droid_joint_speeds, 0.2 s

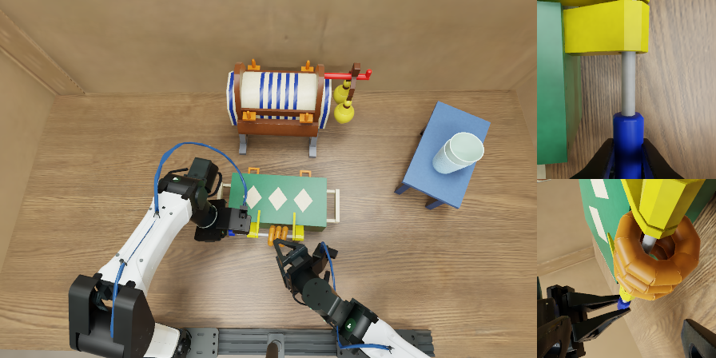R joints 53 65 13 26 10 109, 218 -6 129, 67 62 -42, -46 -10 -88, 66. L joints -12 101 73 -67 18 80, 271 135 99, -19 -27 -94, -98 6 18, 16. Camera 148 -5 869, 33 3 -94, 0 -100 -3

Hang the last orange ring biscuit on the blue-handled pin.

[0.00, 0.01, 0.01, 0.00, 0.00, 0.00, 0.29, -0.02, 0.00, 0.00, -0.01, -0.02, -0.01, 1.00]
